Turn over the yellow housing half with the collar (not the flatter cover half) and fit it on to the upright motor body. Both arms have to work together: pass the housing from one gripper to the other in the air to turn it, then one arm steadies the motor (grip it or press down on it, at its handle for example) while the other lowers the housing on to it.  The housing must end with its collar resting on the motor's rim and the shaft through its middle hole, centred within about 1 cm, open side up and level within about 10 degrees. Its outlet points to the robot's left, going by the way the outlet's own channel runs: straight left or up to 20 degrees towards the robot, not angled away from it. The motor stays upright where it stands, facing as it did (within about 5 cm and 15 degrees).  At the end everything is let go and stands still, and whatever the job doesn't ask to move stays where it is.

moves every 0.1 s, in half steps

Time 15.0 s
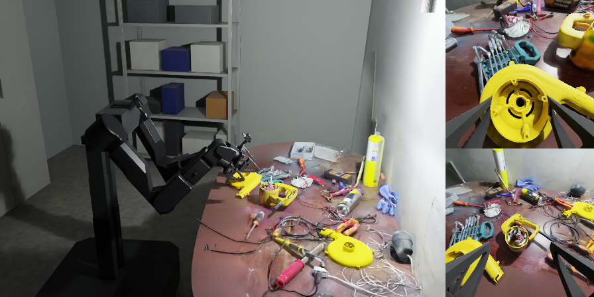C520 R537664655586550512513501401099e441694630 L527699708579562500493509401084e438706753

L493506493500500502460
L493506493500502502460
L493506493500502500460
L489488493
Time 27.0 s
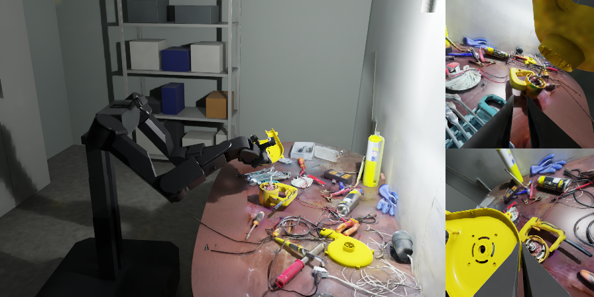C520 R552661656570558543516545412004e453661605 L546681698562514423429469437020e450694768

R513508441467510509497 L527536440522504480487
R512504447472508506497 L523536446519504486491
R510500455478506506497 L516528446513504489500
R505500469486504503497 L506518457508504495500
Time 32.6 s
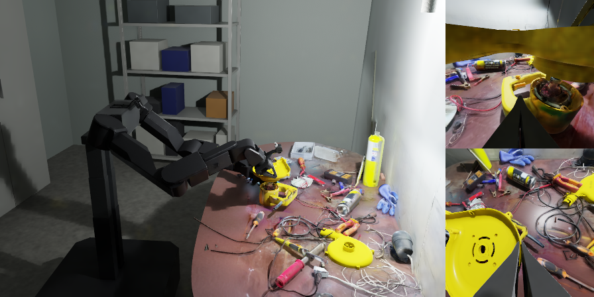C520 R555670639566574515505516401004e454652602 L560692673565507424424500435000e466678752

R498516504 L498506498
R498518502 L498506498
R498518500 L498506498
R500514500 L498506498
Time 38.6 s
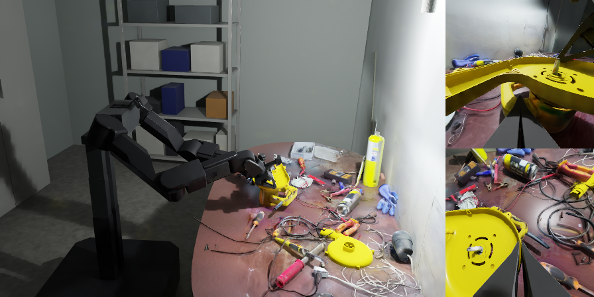C520 R555682640566574515505516401004e453658603 L560692673564507424424500436000e466678752

R501496492 L500506502
R501496492 L500506502
R501496492 L500504502
R501496492 L500506502
R501496492 L500506502
R501496492 L500506502
R501496492 L500506502
R500498494 L500506502
R500498496 L500506502
L500506502
L500506502
R500496500494502497496 L500506502
R500494502487502493496 L500504502
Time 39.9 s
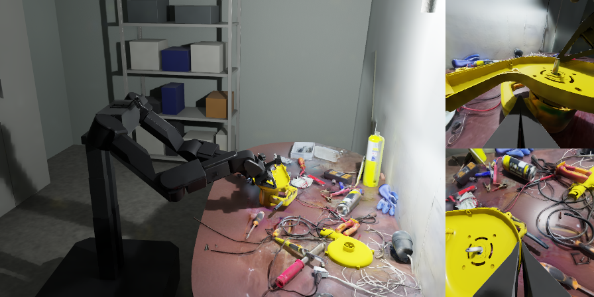C520 R555682640567573513504514401004e453658603 L560692673564507424424500436000e466678752

R500500504488500495496 L500506502
R498502504492500497496 L500506502
L500506502
R498504502 L500506502
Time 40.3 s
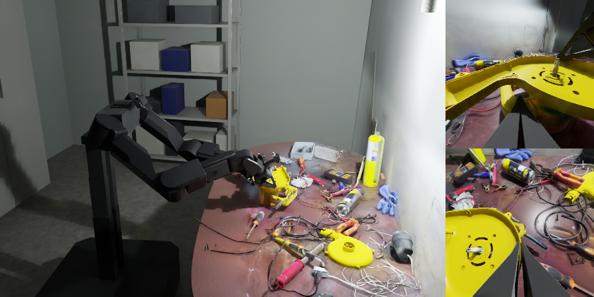C520 R555681640569572509504509401004e453658603 L560692673564507424423500436000e466678752

R500506500 L500506502
R500506500 L500506502
R498504500 L500506502
L500506502
R500504502 L500506502
R500504502 L500506502
R498504500 L500506502
L500506502
L500506502
R500504502 L500506502
R500504502 L500506502
R500504500500500500530 L500506502
R498502500500500500530 L500504502
R500500500500500500523 L500506502
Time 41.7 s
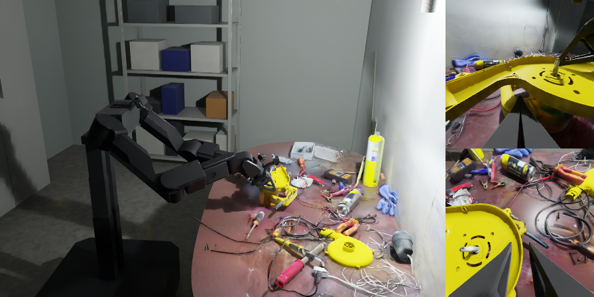C520 R555684640568573509503509400030e453659603 L560692673564507424423500436000e466678752

R506484500502500498505 L500506502
R504486498 L500506502
R504486498 L500506502
R502492500 L500506502
R494466497 L500498502
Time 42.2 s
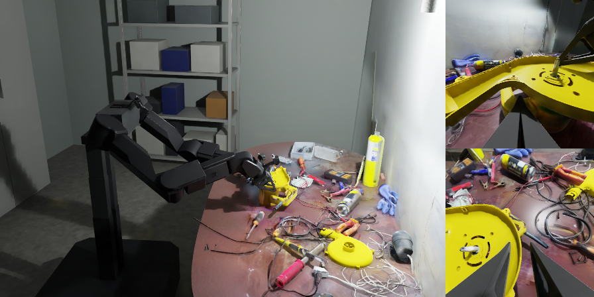C520 R554684640567573509503509400032e453658603 L560692673564507424424500436000e466678752

R483438493 L500490502
R486428497 L500488502
R472432480499498492500 L500484504
R455444468 L502480506
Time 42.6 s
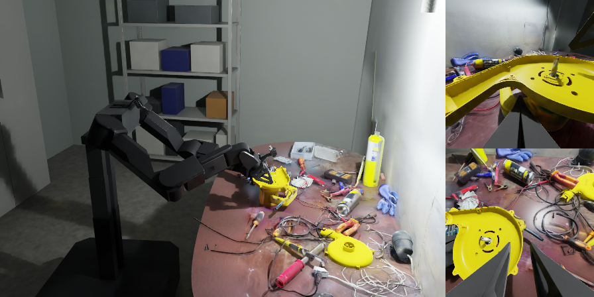C520 R550673639567574509504508400032e451655599 L560692672564509424423500436000e465679752

R455454464 L503478508
R453462466 L501476514
R446468474 L501478518500498498500
R450470472 L504476524
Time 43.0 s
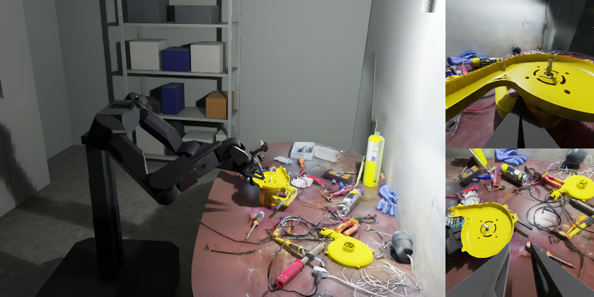C520 R541666632568573509504508400032e445654591 L557693671563511423423500437000e464681753

R472478482 L501468536502496498500
R490492497 L494464549504496502500
R496502504 L488452569504494500500
R496504502 L491442579506494497500
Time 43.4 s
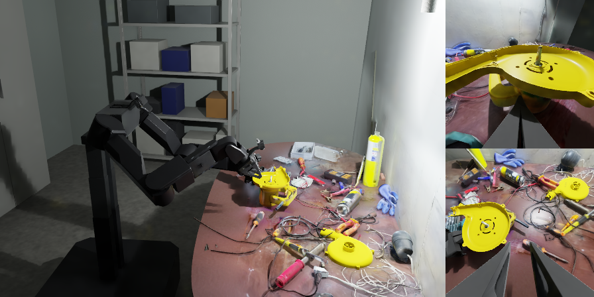C520 R538664629569572508504508400032e442653588 L551695674560522423421497438000e460686756

R496504502 L496428575503494494500
L503420562501494492500
Re499486494 L504426552497494490500
Re499484494 L506438550497494490500
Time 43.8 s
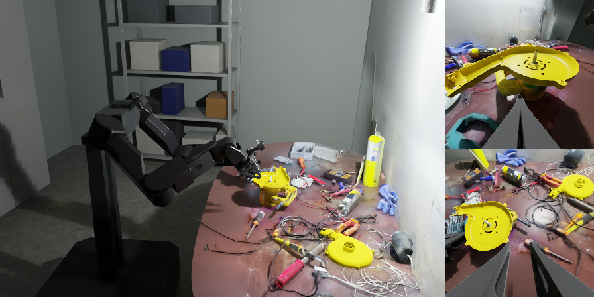C520 R538665630568573510504510401032e442653588 L547691679559526424421498438000e457689762

R499496492 L508448551499494492500
R502488500 L512448549499492492500
R504490502 L514446547499492492500
R502498502 L512446543497494492500
